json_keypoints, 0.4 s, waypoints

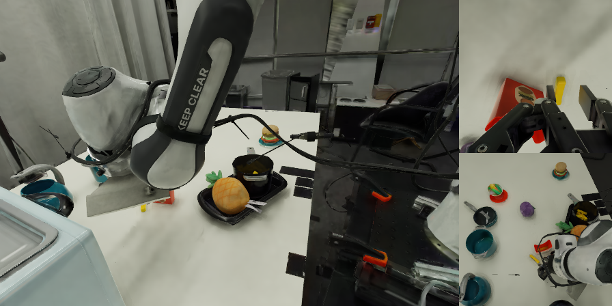R 635 259 55, 35 -23 -91, 58 81 2, 32. Camera 183 480 407, 53 -71 -47, -82 -57 -6
{"arm": {"points": [593.2, 286.0, 163.7, 619.6, 237.5, 54.1, 650.0, 279.7, 55.0]}}

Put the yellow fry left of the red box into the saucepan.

{"arm": {"points": [594.2, 285.0, 163.5, 619.9, 232.9, 55.3, 651.5, 274.3, 55.4]}}
